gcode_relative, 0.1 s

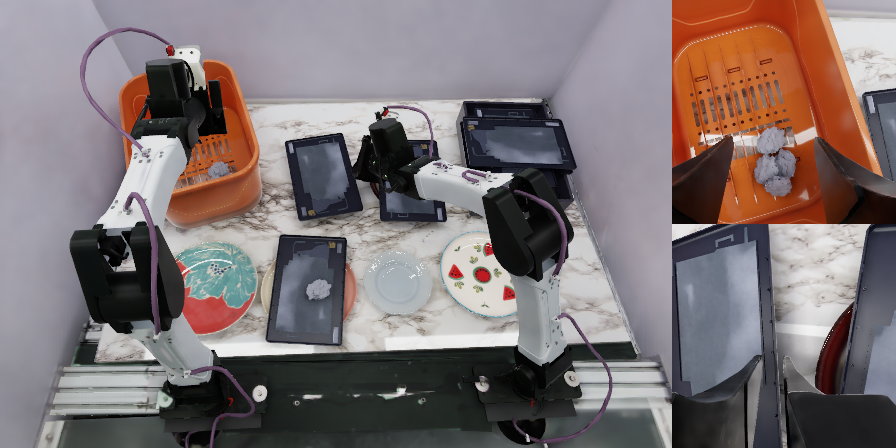R 494 -10 65, 74 31 -60, 9 -93 -37, 18. L 517 324 226, 86 3 -51, 4 -100 0, 65. Camera -102 76 851, 49 -2 -87, -4 -100 0

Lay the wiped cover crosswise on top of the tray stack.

T1 G91 G1 X-0.2 Y0.0 Z-0.7 A0.0 B0.0 C0.2 S18.3
T2 G91 G1 X-0.3 Y0.9 Z-0.5 A0.1 B0.1 C-0.1 S65.2
